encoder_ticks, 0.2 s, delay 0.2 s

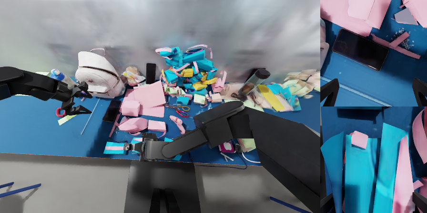R joints -43 7 114 -103 -29 -25 66, 302 98 46, 20 29 -94, 98 -3 20, 76. L joints 64 -72 -90 85 50 -51 -25, 475 376 177, 12 -40 -91, -96 -29 0, 90. Torso joints 38. Base. Camera 218 26 602, 50 0 -87, 1 -100 0
1558,2129,3346,882,1720,1762,2797,76,2778,1229,1029,3019,2615,1470,1768,90,38,0,0,2048

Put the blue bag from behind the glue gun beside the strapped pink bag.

1576,2131,3334,897,1732,1782,2790,74,2778,1229,1029,3019,2615,1470,1768,92,38,0,0,2048
